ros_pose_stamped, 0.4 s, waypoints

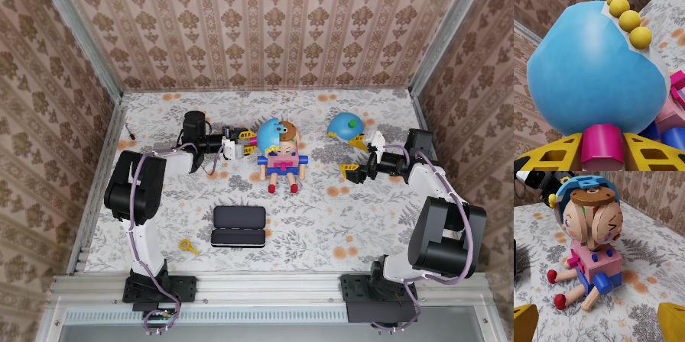R 330 -231 185, 42 86 -28, 90 -44 1, 81. L 405 41 156, 19 -97 -18, -70 -1 -71, 24. Camera -154 6 958, 49 2 -87, 0 -100 -3
right_pose: {position: {x: 0.3301, y: -0.2307, z: 0.1851}, orientation: {x: -0.676, y: -0.426, z: -0.512, w: 0.315}}
right_gripper: {position: 0.0810}
left_pose: {position: {x: 0.4052, y: 0.0408, z: 0.1559}, orientation: {x: 0.353, y: -0.681, z: 0.616, w: 0.178}}
left_gripper: {position: 0.0236}

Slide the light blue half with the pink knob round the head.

right_pose: {position: {x: 0.3300, y: -0.2305, z: 0.1853}, orientation: {x: -0.675, y: -0.426, z: -0.512, w: 0.316}}
left_pose: {position: {x: 0.4063, y: 0.0358, z: 0.1557}, orientation: {x: 0.353, y: -0.679, z: 0.618, w: 0.179}}
left_gripper: {position: 0.0000}
